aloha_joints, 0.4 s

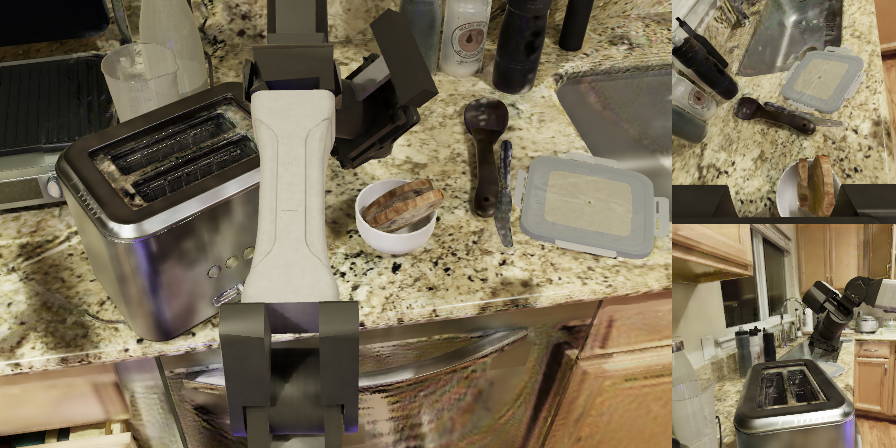R joints -7 125 140 -63 42 66, 517 -151 186, 41 -73 -56, -90 -19 -40, 25. Camera -116 -11 711, 69 -10 -71, -15 -99 0
[-0.129, 2.187, 2.441, -1.099, 0.730, 1.145, 0.34]

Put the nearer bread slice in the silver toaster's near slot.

[-0.166, 2.267, 2.443, -1.134, 0.676, 1.178, 0.33]
